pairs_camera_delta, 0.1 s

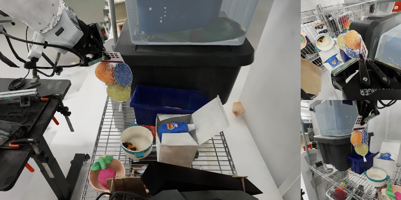R -133 -131 634, 41 25 88, 13 -97 21, 3. Camera 693, 0 -76 -65

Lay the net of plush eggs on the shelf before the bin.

position x=-31 y=+34 z=+8 rotation rx=-0.9 ry=-1.0 rz=-1.4 grip=-3
